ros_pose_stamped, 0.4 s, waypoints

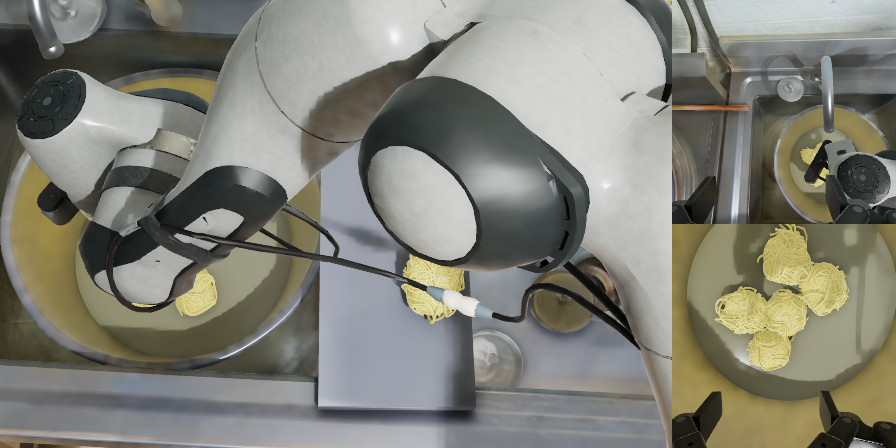R 338 172 -84, -3 -17 -98, 83 -56 8, 83. L 350 355 385, 46 0 -89, -3 -100 -2, 90. Camera -39 -14 950, 38 1 -92, 3 -100 0
right_pose: {position: {x: 0.3377, y: 0.1718, z: -0.0837}, orientation: {x: 0.881, y: 0.464, z: -0.053, w: 0.071}}
right_gripper: {position: 0.0829}
left_pose: {position: {x: 0.3503, y: 0.3552, z: 0.3854}, orientation: {x: -0.971, y: 0.019, z: -0.239, w: 0.004}}
left_gripper: {position: 0.0895}

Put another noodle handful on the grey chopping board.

right_pose: {position: {x: 0.3391, y: 0.1842, z: -0.1218}, orientation: {x: 0.884, y: 0.460, z: -0.060, w: 0.057}}
right_gripper: {position: 0.0832}
left_gripper: {position: 0.0896}
